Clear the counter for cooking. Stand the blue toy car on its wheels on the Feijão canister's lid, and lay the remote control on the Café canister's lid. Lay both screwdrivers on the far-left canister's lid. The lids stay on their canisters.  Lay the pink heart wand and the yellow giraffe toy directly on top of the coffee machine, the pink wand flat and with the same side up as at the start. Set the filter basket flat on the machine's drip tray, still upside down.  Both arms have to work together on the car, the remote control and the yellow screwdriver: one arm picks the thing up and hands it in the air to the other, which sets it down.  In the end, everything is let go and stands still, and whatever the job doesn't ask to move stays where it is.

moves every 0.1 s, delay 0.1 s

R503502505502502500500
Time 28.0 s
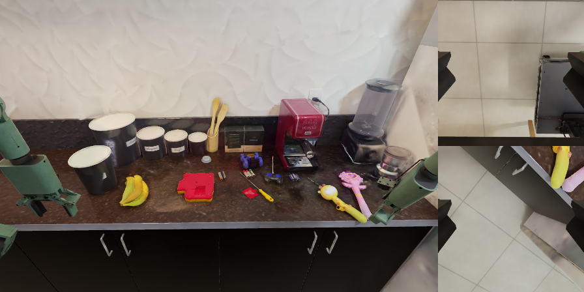C532 R614622355501595531575479562077e655605317 L384621352499600504600501501076e350600323 E500532

R508507510503504500500
R514514520506509501491e527500474
R520519530509513502491e530503466
R527524538512515503485
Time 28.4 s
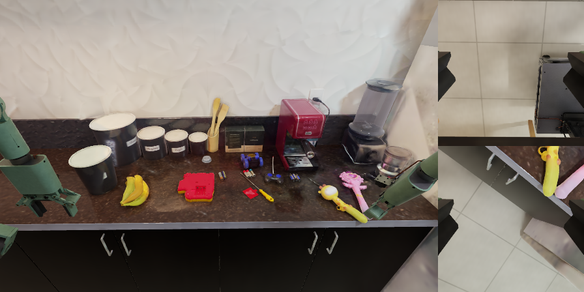C532 R616626362502593538581477553072e660606311 L384621352499600504600501501076e350600324 E500532

R529528544514518504492
R531530544513518505488
R531529544514517506492
R531530543514516506490
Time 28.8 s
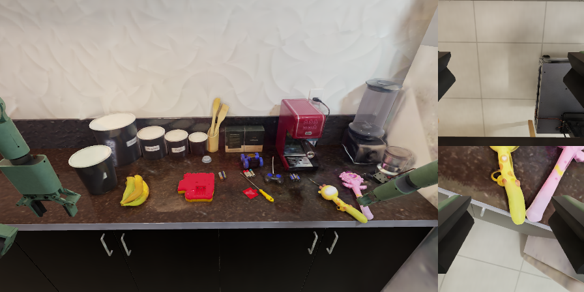C532 R628636382506583555594477525054e665614295 L384621352499600504600501501076e350600324 E500532

R530531542514516507495
R530530543515516508500
R530530542515515509500
R526526536514513508500
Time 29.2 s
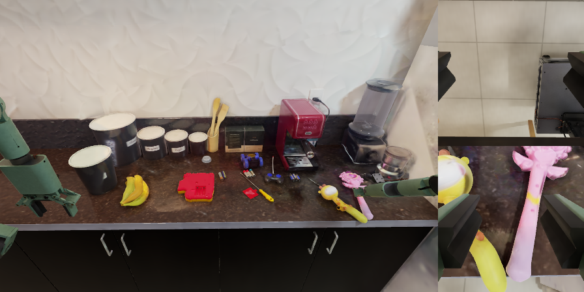C532 R640649403511570570599488496046e661624282 L384621352499600504600501501076e350600324 E500532

R522522531512511507500
R515515520508507504500
R509509511505504502500
R504504504
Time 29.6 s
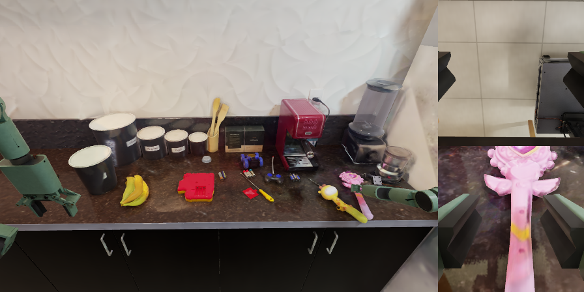C532 R648657415515560579598501481046e653631278 L384621352499600504600501501076e350600324 E500532

R502501499
R502499499
R502499499
R502500499
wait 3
R503503499
R506506498500501499500
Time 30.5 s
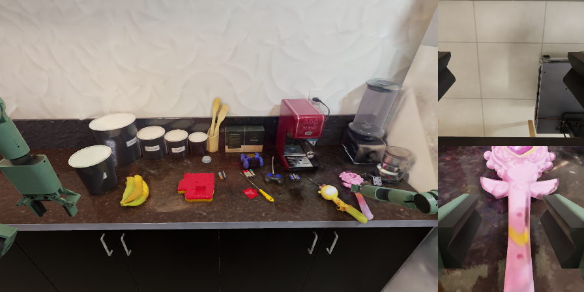C532 R649658416516559579598501480046e652632277 L384621352499600504600501501076e350600324 E500532

R507515503
R506522510
R504522511
R503518511
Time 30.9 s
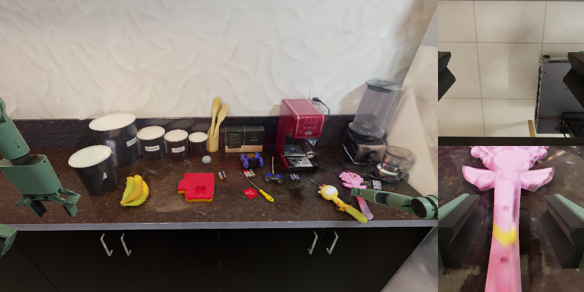C532 R652665418517559579598501478046e651633276 L384621352499600504600501501076e350600324 E500532

R501512508
R500507505
R501503502500501500460
R500500501500501500460
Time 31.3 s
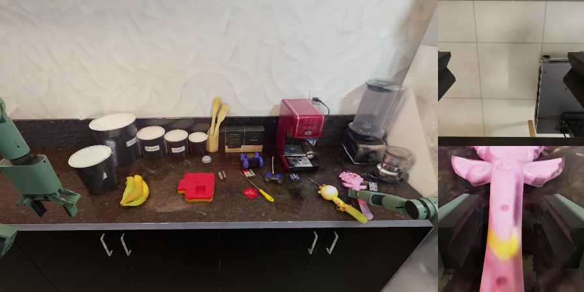C532 R653669421517559579598500478040e650633278 L384621352499600504600501501076e350600324 E500532

R500500500500500500467
R500500500500500500473
R500500500500500500473
R500500500500500500473
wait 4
R500496500 L506501502501502498500
R500491500 L511502505501504496500
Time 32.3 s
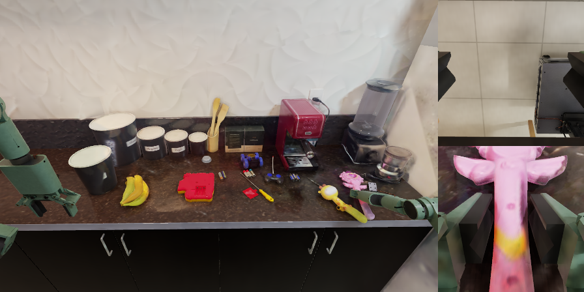C532 R653669421518559579597500478028e649633279 L385621352500600504600500500076e349600323 E500532

R500481500 L524505510503510492493e487496493
R499473501 L537508514505514488493e487499491
R499462506499495500490 L546507516505517487487
R497455508498490500490 L556505516506521486493
